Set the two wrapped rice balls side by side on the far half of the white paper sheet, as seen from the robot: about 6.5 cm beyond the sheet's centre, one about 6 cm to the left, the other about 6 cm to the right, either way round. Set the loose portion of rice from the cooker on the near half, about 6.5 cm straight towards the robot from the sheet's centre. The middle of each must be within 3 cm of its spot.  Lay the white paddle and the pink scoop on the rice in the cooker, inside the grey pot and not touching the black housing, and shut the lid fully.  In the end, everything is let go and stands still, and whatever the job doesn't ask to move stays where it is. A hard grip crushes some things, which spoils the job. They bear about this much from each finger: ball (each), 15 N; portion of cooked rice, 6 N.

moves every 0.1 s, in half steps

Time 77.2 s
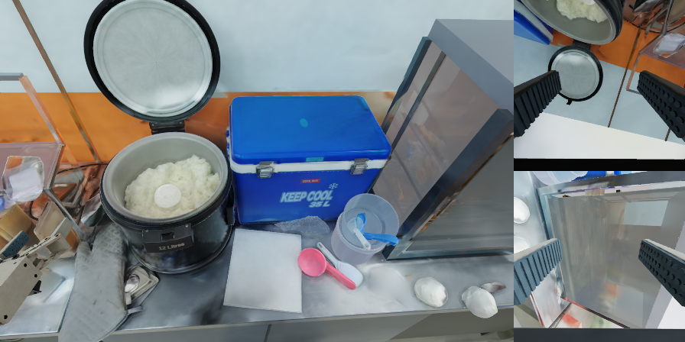C549 R672628295494542591497409542075e717643210 L411622318492534594406528482076e373639233

L502504506496500500500e502496502
L508512521488504501500e507482509
L519526540476508502500e517466519
L526540558468510504500e525452534
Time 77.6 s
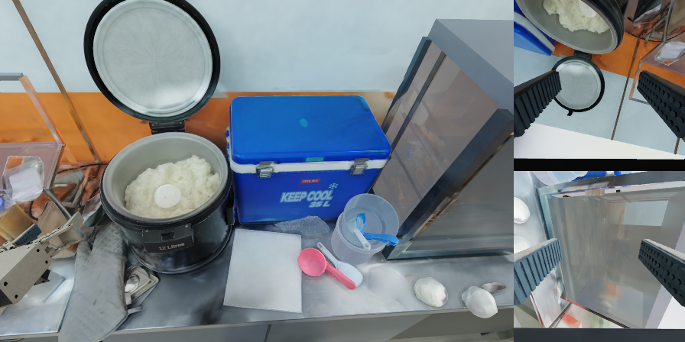C549 R672628295494542591497409542075e717643210 L414626325496546589405525483076e376634237

L530550575462510503500e536444549
L533562589458510503500e547440566
L536574601458510503500e556446583
L536586607460508503500e563456593
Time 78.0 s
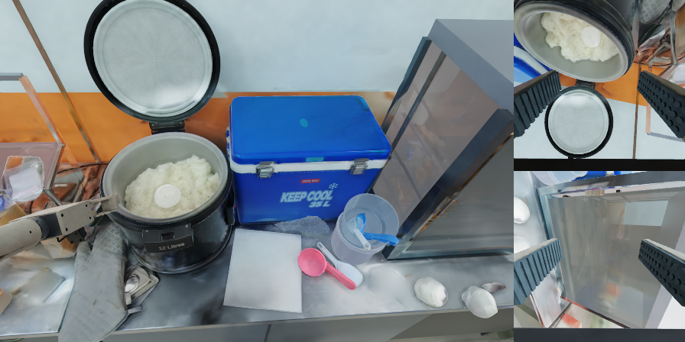C549 R672628295494542591497409542075e717643210 L422640345501570571403518484076e386623251

L534594609463508505500e568470602
L532598607469508506500e570486604
L528598600473506506500e571500598
L525590588479506506500e567510587
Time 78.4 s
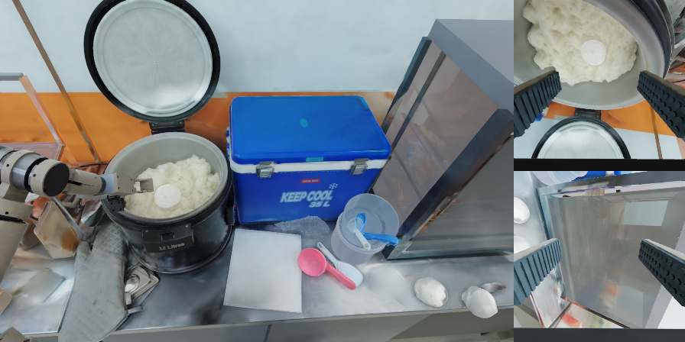C549 R672628295494542591497409542075e717643210 L428660367502584555402511486076e400620271

L523578572485504507500e555518570
L516562549491504507500e542518551
L510538529496504504500e522512528
L503514510e509504511
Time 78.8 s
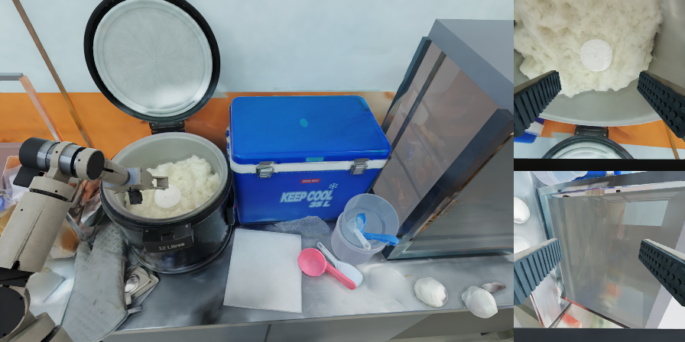C549 R672628295494542591497409542075e717643210 L431670377500587550401507489076e408623281

hold
hold
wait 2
L501512512498500502500e509504511
L505544540496500504500e529522536
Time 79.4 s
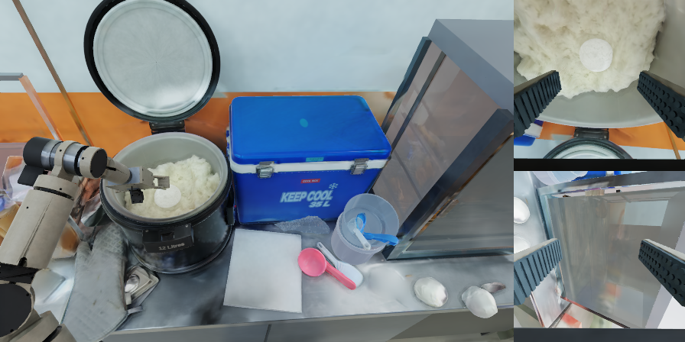C549 R672628295494542591497409542075e717643210 L432673379499587549401506489076e410625284

L509580569494502506500e548542560
L512598579495504508500e559558569
L513592569497506508500e554560558
L511564543498504506500e537542537
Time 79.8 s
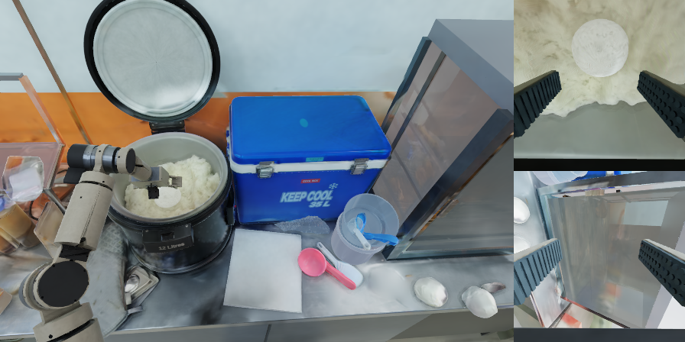C549 R672628295494542591497409542075e717643210 L434690394497588547400501492076e420635295

L505526514e515518513
L502504502
hold
hold
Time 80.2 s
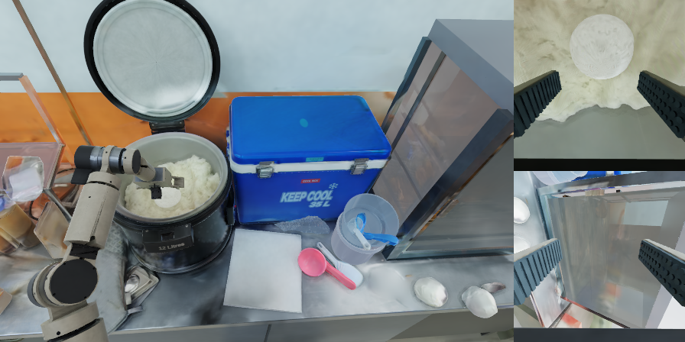C549 R672628295494542591497409542075e717643210 L434692395496588547400500492076e422637297

hold
L498512504
L497522508
L497524508
L498522506
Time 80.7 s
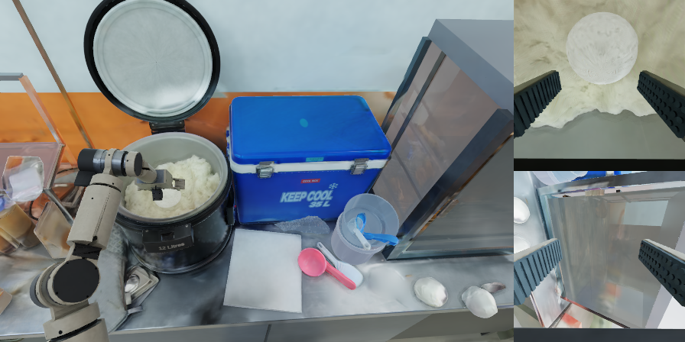C549 R672628295494542591497409542075e717643210 L434696397496588547400500492076e422639298

L498520506
L498516506
L498514506
L498514504
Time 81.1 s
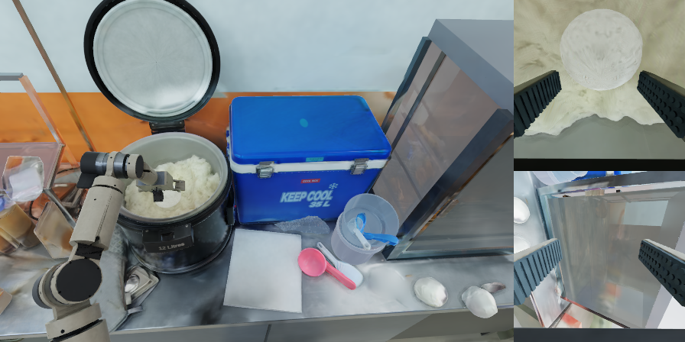C549 R672628295494542591497409542075e717643210 L434699398496588547400500492076e422641299

L498512504
L498512502
L498512500
L498510500
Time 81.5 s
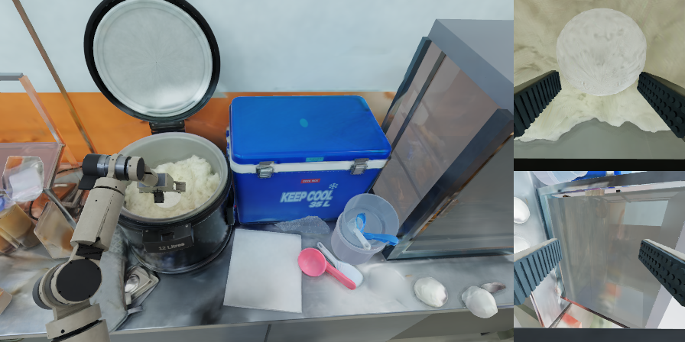C549 R672628295494542591497409542075e717643210 L434702398496588547400500492076e422642299

L498508500
L498508500
L498508500
L498508498
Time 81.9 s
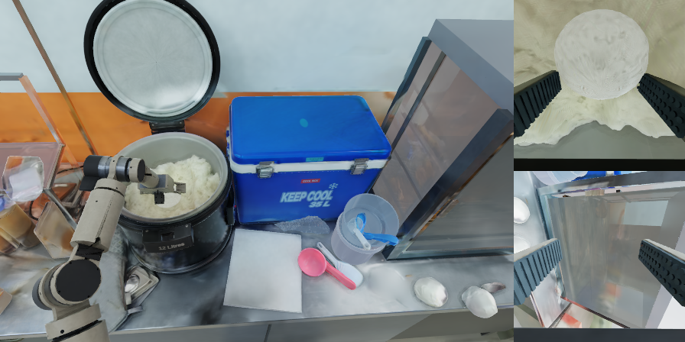C549 R672628295494542591497409542075e717643210 L434703398496588547400500493076e421642299

L498506498
L498504500
L498504500
L500506500
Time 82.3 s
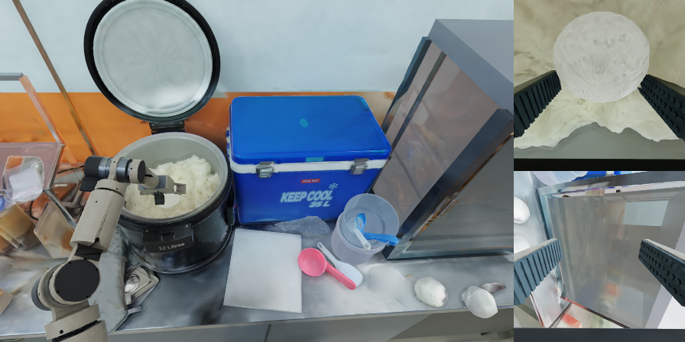C549 R672628295494542591497409542075e717643210 L434704398496588547400500492077e421642299

L500506500
L498506500
L498506500
L498506500
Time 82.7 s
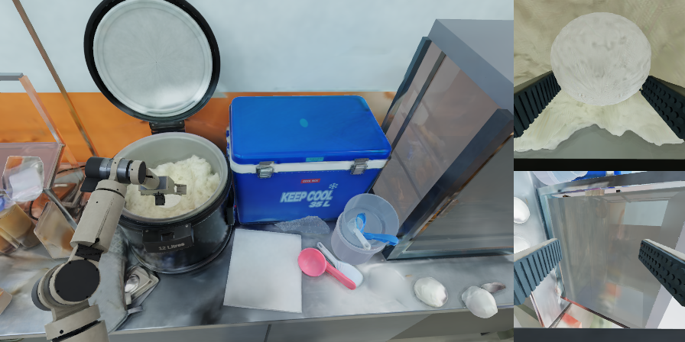C549 R672628295494542591497409542075e717643210 L434705398496588547400500492077e421642299

L498504498
L498504498
L498506500
L498506500
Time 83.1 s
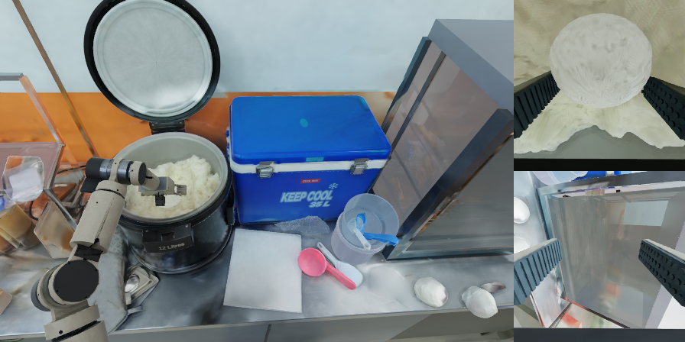C549 R672628295494542591497409542075e717643210 L434705398496588547400500493078e420642299

L498506500
L498506498
L498506498
L496504500500500500507
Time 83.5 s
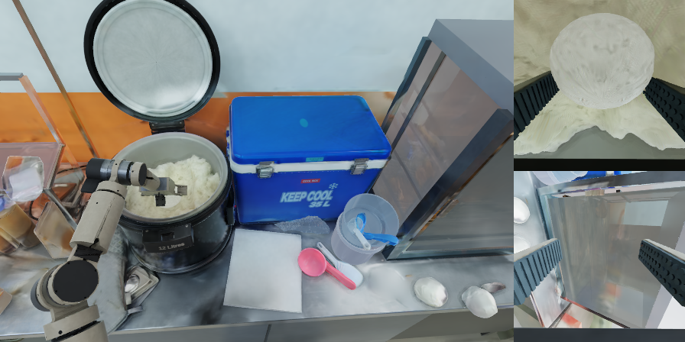C549 R672628295494542591497409542075e717643210 L434706399497588548400500493080e420643299

L496504500
L498504498
L496504498
L496502498
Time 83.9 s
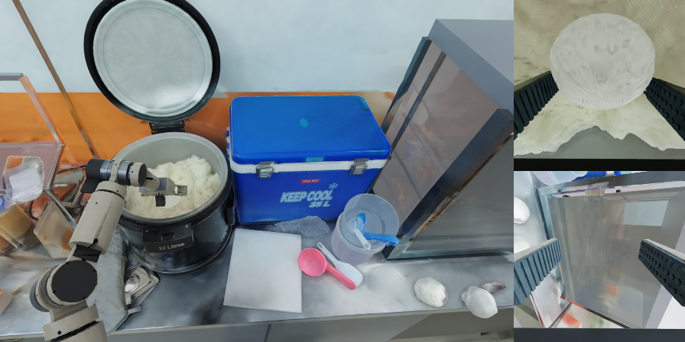C549 R672628295494542591497409542075e717643210 L434706399497588548400500493080e420643299

L496502498
L496504500
L498504500
L498504498
L498502498
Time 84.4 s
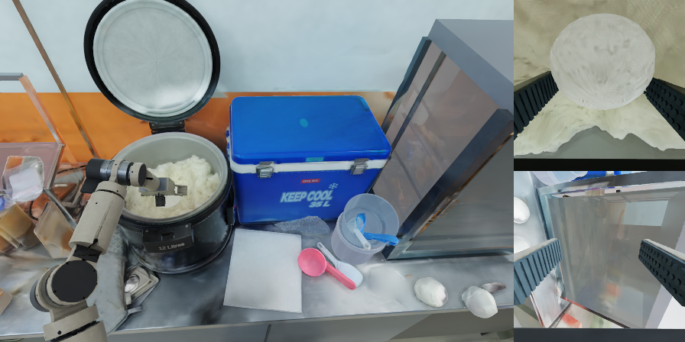C549 R672628295494542591497409542075e717643210 L434706399497588548400500493080e420643299

L496502498
L496504498
L498504500
hold
L498502498
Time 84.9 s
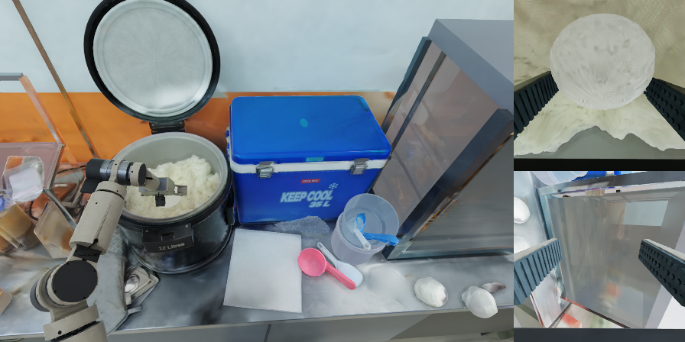C549 R672628295494542591497409542075e717643210 L434706399497588548400500493080e420643299

L496502498
L496504498
L498502498
L498500498498496500500
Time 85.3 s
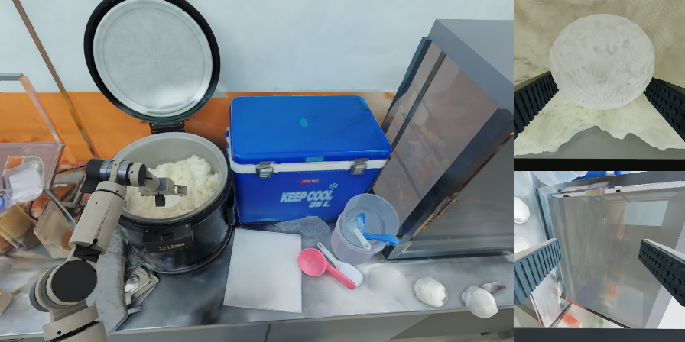C549 R672628295494542591497409542075e717643210 L434706399497588548400500493079e420643299

L498498500
L498498500
hold
L498498498
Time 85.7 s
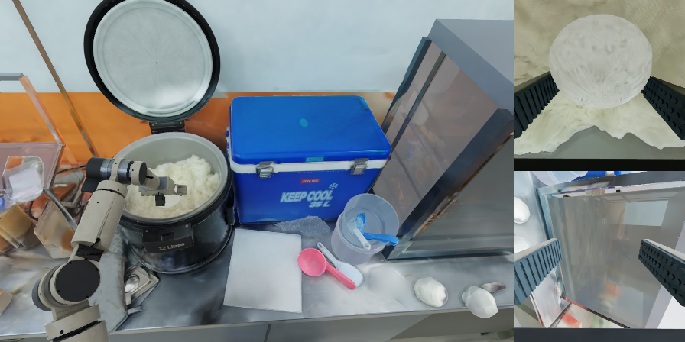C549 R672628295494542591497409542075e717643210 L434705398496588547400500492077e421643299

L498496500
L498496500
L498486500
L500476500
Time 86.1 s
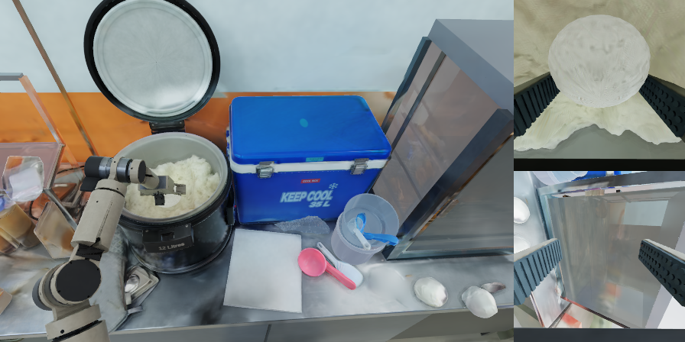C549 R672628295494542591497409542075e717643210 L434704398496589546400500492075e422642299

L500472502
L498472502
L498472502
L500476500
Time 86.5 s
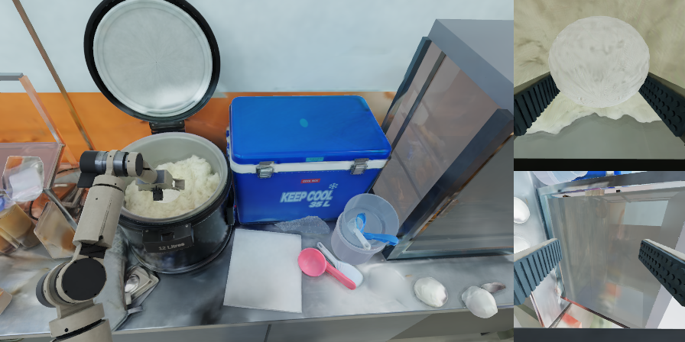C549 R672628295494542591497409542075e717643210 L433698398496588546400500492075e424641300

L500486500
L500496502
hold
hold
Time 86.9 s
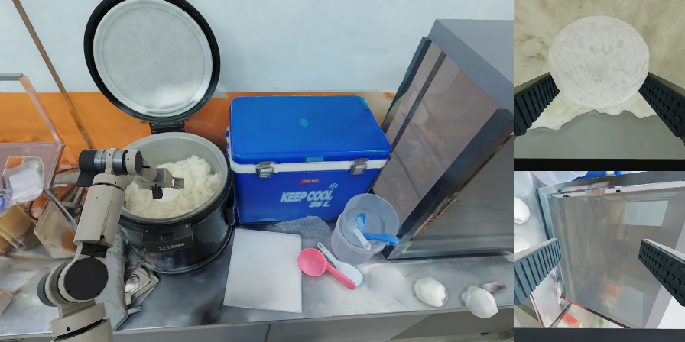C549 R672628295494542591497409542075e717643210 L433697398496588547400500491075e425641300

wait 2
L500498500500500500496
L500496500500502498500
L500488500
L498480500
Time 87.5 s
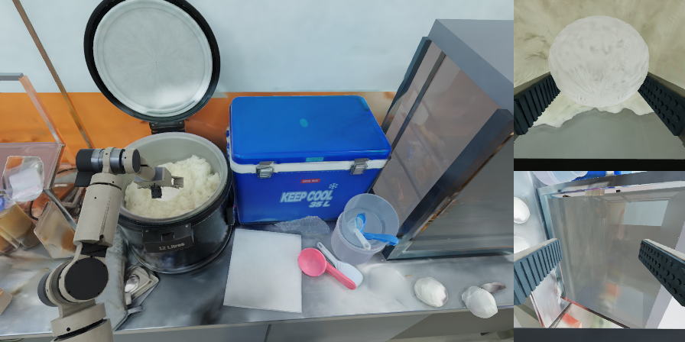C549 R672628295494542591497409542075e717643210 L433695398497588547400501492074e425641300

L500474500
L500472500
L500472500
L500484502
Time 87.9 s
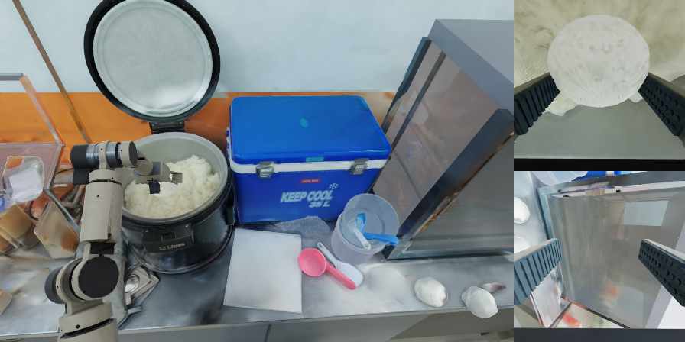C549 R672628295494542591497409542075e717643210 L433689398497588547400501492074e429642301

L500496502
Le492492495
Le492490495
hold
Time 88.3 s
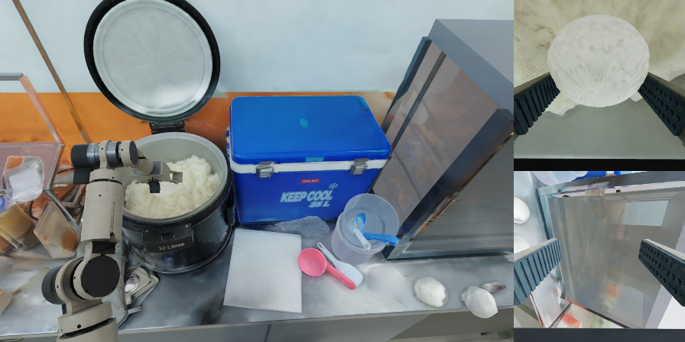C549 R672628295494542591497409542075e717643210 L433689398497588547400500492074e430641301

hold
hold
hold
hold
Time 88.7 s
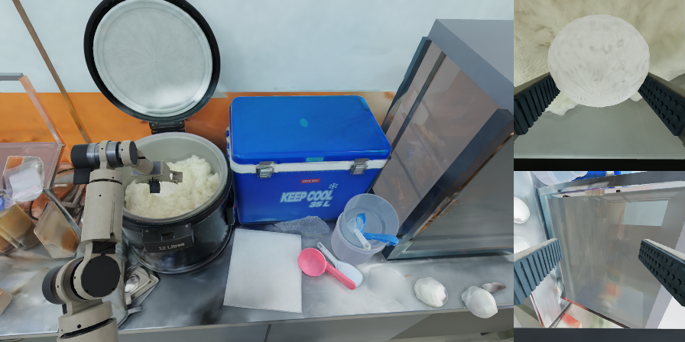C549 R672628295494542591497409542075e717643210 L433689398497588547400500493074e430641301

hold
hold
L506494500e496488494
L526478500504504500500e501476490
L548456500508506501500e503466484
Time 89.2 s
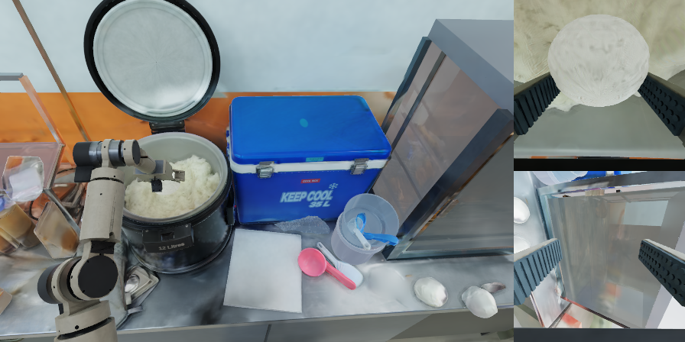C549 R672628295494542591497409542075e717643210 L437686398498587548400501494074e430637299

L579438496510510499500e514454479
L595424489512514501500e520440471
L612414479514516501500e525430462
L619410463514516501500e528424452
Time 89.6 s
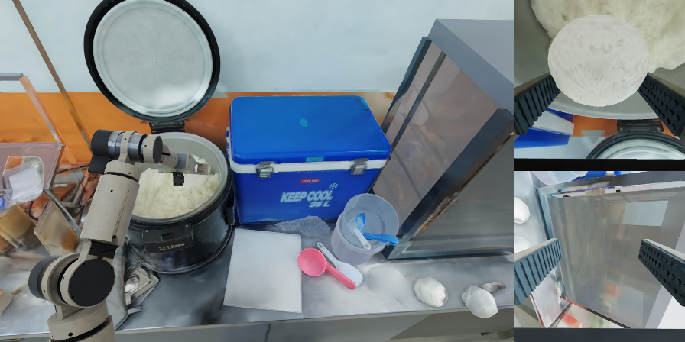C549 R672628295494542591497409542075e717643210 L459670395503583556400501504074e435624292

L624412447514516503500e531422442
L624420433516516505500e533422432
L618432421514516505500e534424422
L605446410512512507500e539430415
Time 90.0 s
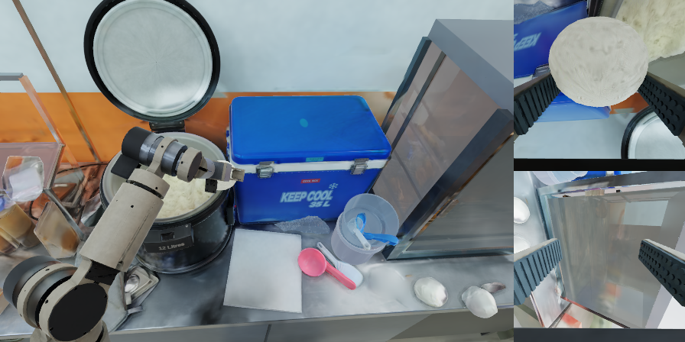C549 R672628295494542591497409542075e717643210 L485654379507577564401497515074e442608278

L590462405513508509500e539436409
L576478402511508509500e537444405
L556494404509504511500e537456405
L537506413509500511500e537466409
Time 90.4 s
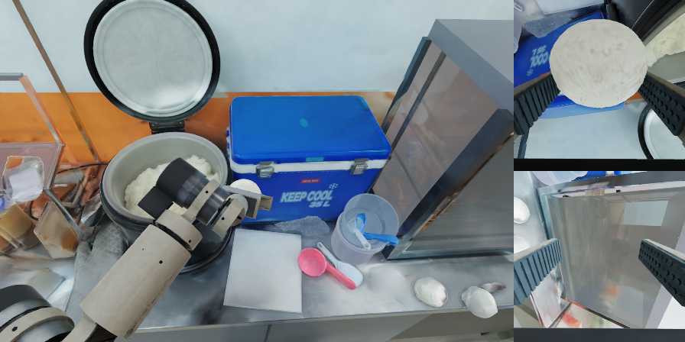C549 R672628295494542591497409542075e717643210 L500651359505572569402489519074e450597258

L522514419507500511500e533474412
L507518430505498508500e530482420
L500518444506496506500e525490432
L495516458506494506500e522494446
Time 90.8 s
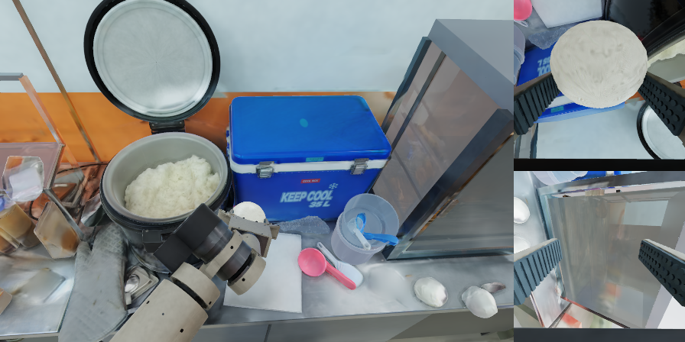C549 R672628295494542591497409542075e717643210 L502655345499569572403482516074e456594242

L492514469504496504500e515498461
L495508484e508498477
L498502494e505500492
hold
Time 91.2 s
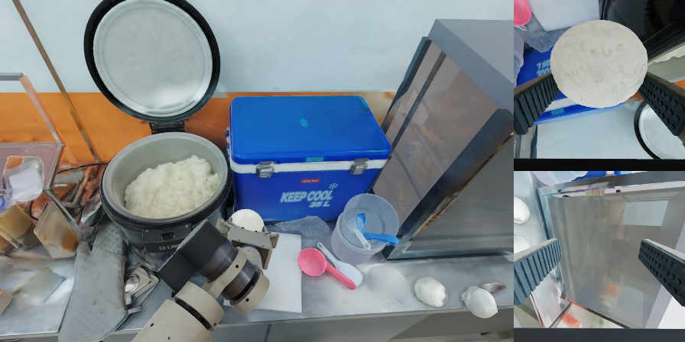C549 R672628295494542591497409542075e717643210 L501656342498568573403481515074e458594238

hold
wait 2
L500506502e502500504
L501522510498502504500e498502520
L502544520494508506500e492504546
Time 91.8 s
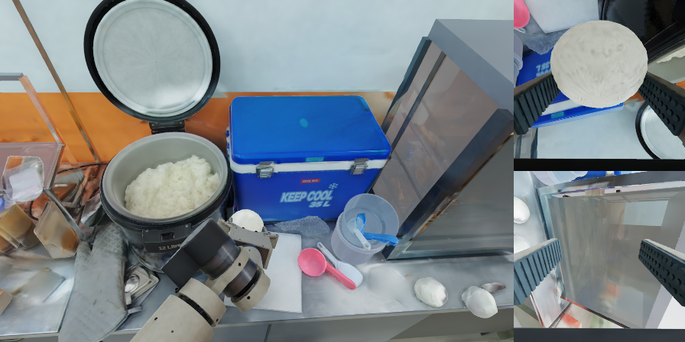C549 R672628295494542591497409542075e717643210 L501660344498569572404480517074e457594242

L506566529490512505500e487508565
L508586533485516507500e484516583
L514604531483520507500e478526597
L520620528484522505500e476538604
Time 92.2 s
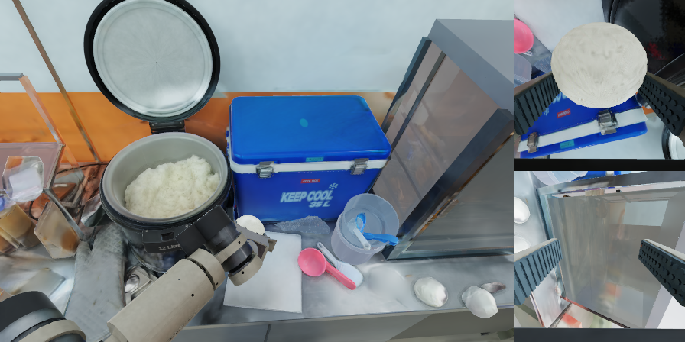C549 R672628295494542591497409542075e717643210 L503679351503576565408477531074e454599259

L524632522482524503500e475550610
L529640512480526500500e473562610
L532642500480528498500e474574604
L537642489482528497500e475582596
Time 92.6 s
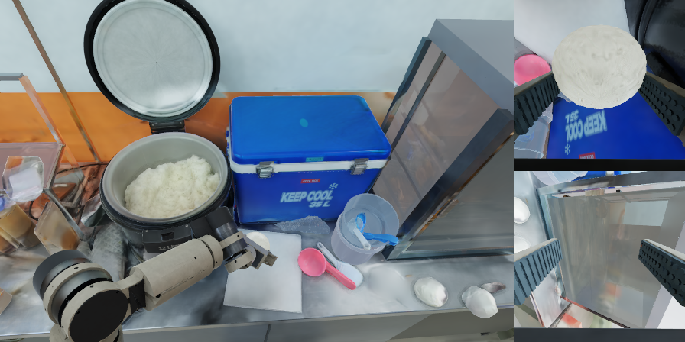C549 R672628295494542591497409542075e717643210 L510709353515584552416482552074e448612282

L538638477482524495500e477590587
L539628469483522493500e478592575
L537614465485520491500e479588561
L533598462487518491500e482580547
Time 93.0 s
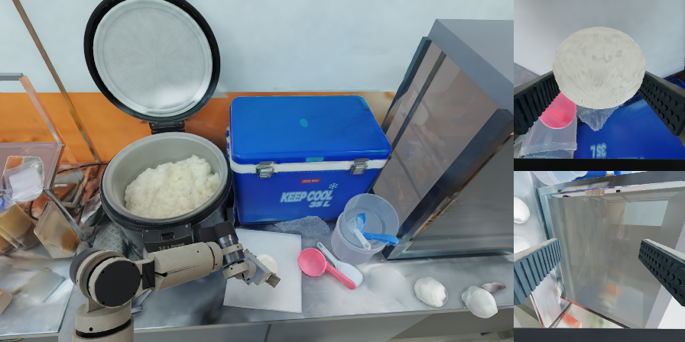C549 R672628295494542591497409542075e717643210 L518734346528588539426494567074e444630297

L529578464489514491500e485568535
L520556473492510493500e490550523
L511532483496506496500e495530512
L505512492e498512504
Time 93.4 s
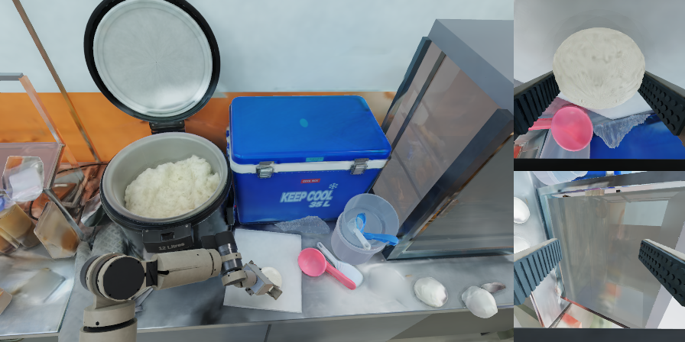C549 R672628295494542591497409542075e717643210 L522744342534588533430500571074e442640301

hold
hold
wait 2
L498506500
L494510498
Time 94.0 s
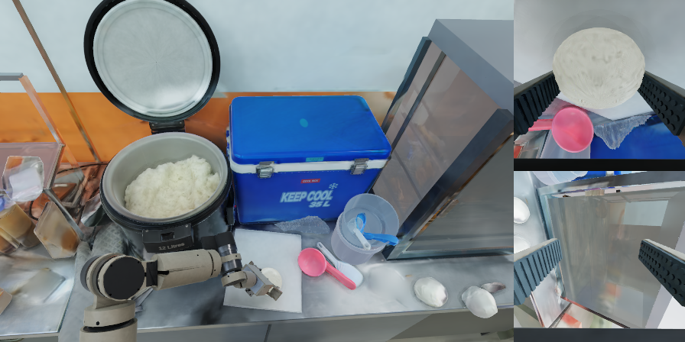C549 R672628295494542591497409542075e717643210 L522745341534588533430500572074e442640301

L494510496
L496510498
L496510498
L496506498
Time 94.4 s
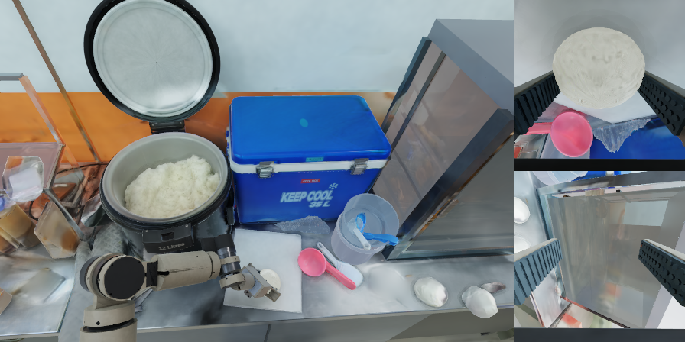C549 R672628295494542591497409542075e717643210 L521747341534588533430500572074e442641302

hold
hold
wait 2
L500496500
L500494500
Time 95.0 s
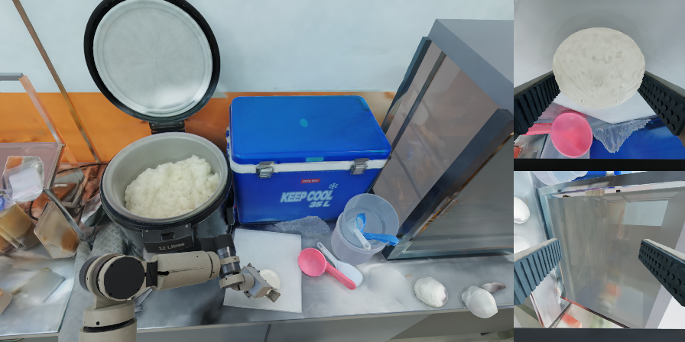C549 R672628295494542591497409542075e717643210 L521747341534588533430500571074e442640302

L500490500
L500488500
L502482500
L502478500
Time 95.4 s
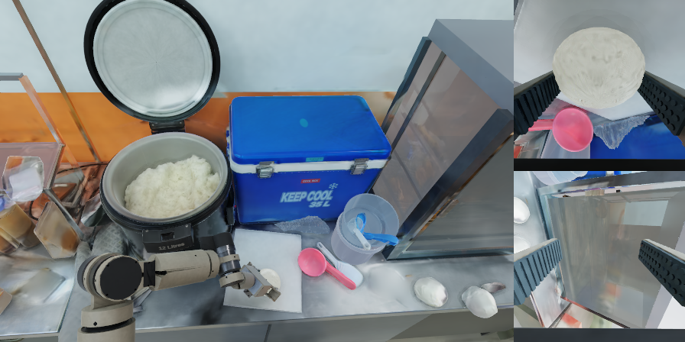C549 R672628295494542591497409542075e717643210 L521744341534588533430500571074e441639301

L500486502
hold
hold
hold
R496500504e498492500
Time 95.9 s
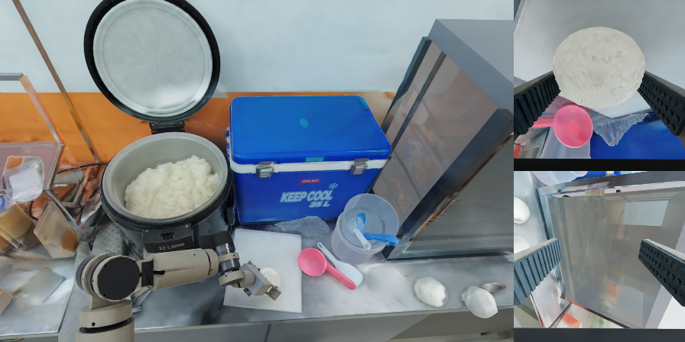C549 R672628295494542591497409542075e716641210 L521743341534588533430500571074e440639301

R483500515494498496500e490472503
R466504527489498489500e479444508
R449510542483496485500e469422516
R434520553479492482500e460406529
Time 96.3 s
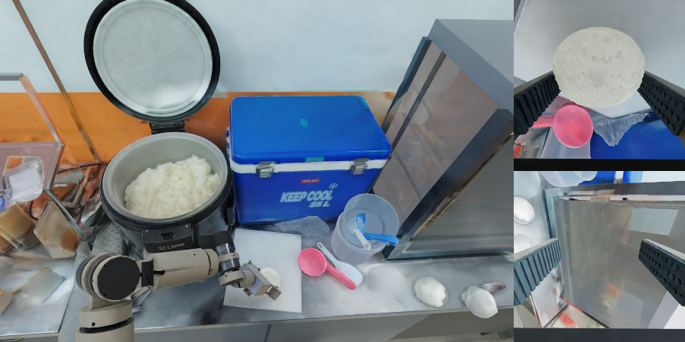C549 R663629303495550586488414550075e711629213 L521743341534588533430500572074e440639301

R419534562475490480500e452398546
R407550567471486480500e443394566
R397566566469484482500e436398581
R393582560467482481500e430408595
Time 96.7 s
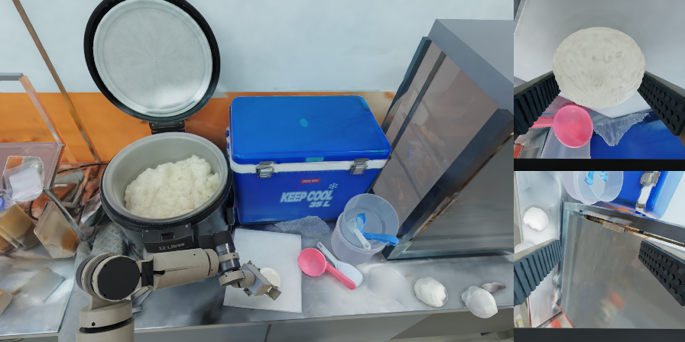C549 R642640317494568573470429564075e699608228 L521743341534588533430500572074e440639301

R394596548467480483500e430424605
R397600534469478488500e434444605
R408598521471480492500e438460600
R423588510475484492500e447474586
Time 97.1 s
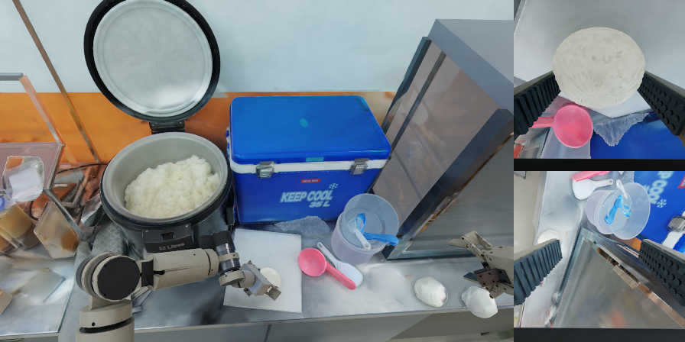C549 R621661323491583555455447572075e686597248 L521743341534588533430500572074e440639301

R444566502480488494500e459484567
R468540498488492497500e477494536
R488516499e493498513
hold
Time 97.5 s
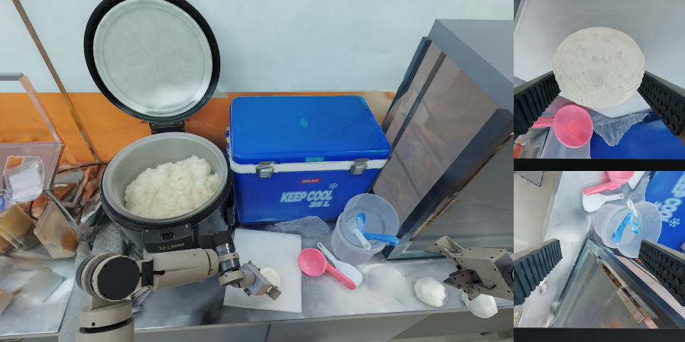C549 R615668323490587549450453573075e680595256 L521743341534588533430500572074e440639301

hold
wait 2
R494502506e498500506
R473512518498498506500e488498525
R445528536493494510500e476500552
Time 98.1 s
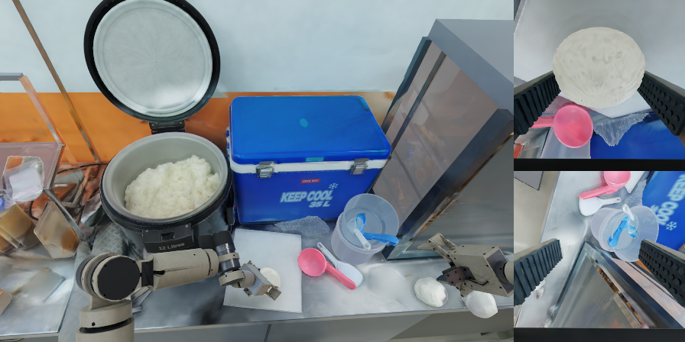C549 R610670326487587547451453573075e678595261 L521743341534588533430500572074e440639301

R424546550491492511500e460504581
R403562559489492515500e450514602
R385578559486490519500e441528616
R371594556484490521500e434544623
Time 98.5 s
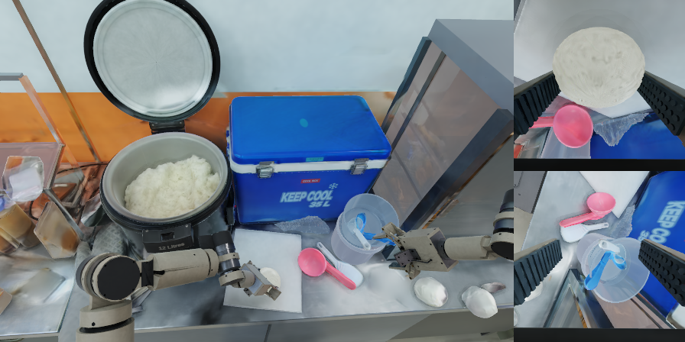C549 R588684339472588539452452574075e667600282 L521743341534588533430500572074e440639301

R362606548482490523500e430562625
R357614533482490527500e431578619
R360616519482492527500e432592607
R367614506482496527500e435600593
